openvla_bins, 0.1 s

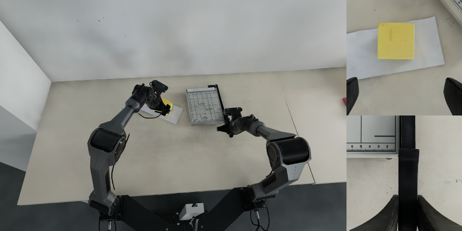R 287 70 1031, -4 18 98, 100 -7 5, 18. L -73 -45 1004, 19 20 96, 82 50 -27, 94. Camera 988, 0 -49 -87

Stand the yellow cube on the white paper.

128 128 128 128 128 128 31 128 128 128 128 128 128 243
